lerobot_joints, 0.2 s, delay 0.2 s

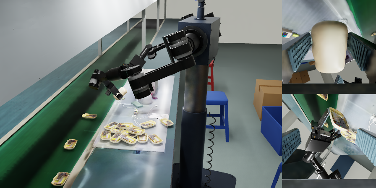R joints -25 44 -79 148 42 46, 546 -48 216, 14 88 -46, -78 -18 -59, 83. L joints 23 58 -60 48 -52 118, 557 64 126, 5 -75 -65, 85 -31 43, 58. Torso joints 297. Base. Camera -330 1820 851, 36 -87 -34, -93 -38 0
{"right_j1.pos": -25.4, "right_j2.pos": 43.8, "right_j3.pos": -78.7, "right_j4.pos": 148.2, "right_j5.pos": 41.8, "right_j6.pos": 46.0, "right_grip.pos": 98, "left_j1.pos": 22.8, "left_j2.pos": 57.6, "left_j3.pos": -60.3, "left_j4.pos": 48.0, "left_j5.pos": -51.9, "left_j6.pos": 118.3, "left_grip.pos": 68, "t1.pos": 296.9, "forward.pos": 0.0, "left.pos": 0.0, "turn_left.pos": 0.0}

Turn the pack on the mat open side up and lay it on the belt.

{"right_j1.pos": -28.9, "right_j2.pos": 43.7, "right_j3.pos": -82.0, "right_j4.pos": 152.1, "right_j5.pos": 33.9, "right_j6.pos": 50.2, "right_grip.pos": 100, "left_j1.pos": 33.8, "left_j2.pos": 62.9, "left_j3.pos": -44.7, "left_j4.pos": 11.6, "left_j5.pos": -59.6, "left_j6.pos": 149.5, "left_grip.pos": 63, "t1.pos": 296.9, "forward.pos": 0.0, "left.pos": 0.0, "turn_left.pos": 0.0}
